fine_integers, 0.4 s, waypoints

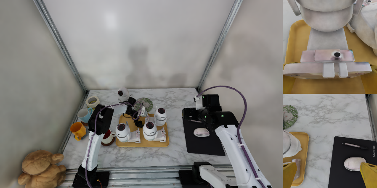R 282 -302 259, 65 1 -76, 2 -100 1, 93. L 366 -31 42, -21 -83 -51, -97 24 1, 88. Camera -116 -2 841, 69 1 -72, -1 -100 -2
28150,-30196,25887,-29447,-256,-10941,9267,36597,-3096,4212,13655,-17333,7660,8762

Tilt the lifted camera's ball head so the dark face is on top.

28155,-30195,25876,-29450,-256,-10935,9300,36809,-3083,4252,13696,-17407,7705,9300
